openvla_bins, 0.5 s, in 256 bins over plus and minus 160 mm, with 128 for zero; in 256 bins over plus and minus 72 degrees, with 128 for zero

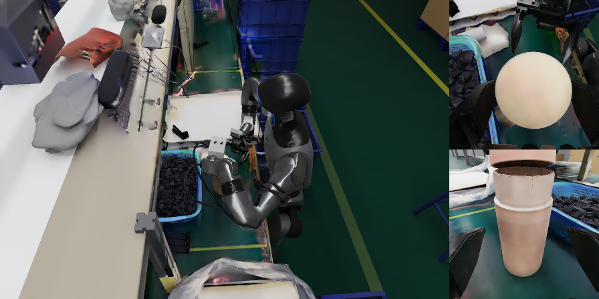R 14 43 1073, -45 72 -53, -89 -33 31, 81. L -15 46 979, 15 -1 99, 98 14 -14, 70. Camera 939, 0 -66 -75

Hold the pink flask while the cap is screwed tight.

125 145 127 130 137 137 255 130 125 132 128 128 128 90
